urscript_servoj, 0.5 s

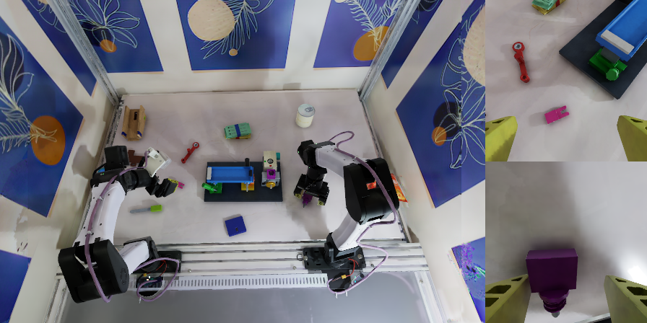R joints 14 96 54 -61 -2 40, 205 -253 19, -24 -2 -97, -43 -90 12, 59. L joints 11 62 43 -43 39 51, 260 249 142, 47 -55 -69, -75 -66 1, 85. Camera -169 -15 949, 51 1 -86, -2 -100 -2
servoj([0.2363, 1.6760, 0.9386, -1.0682, -0.0308, 0.6909]) # right
rq_move(93) # right
servoj([0.1994, 1.0883, 0.7489, -0.7504, 0.6891, 0.8907]) # left
rq_move(22) # left

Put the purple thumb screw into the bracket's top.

servoj([0.2407, 1.6544, 0.9274, -1.0049, -0.0361, 0.6850]) # right
rq_move(91) # right
rq_move(20) # left
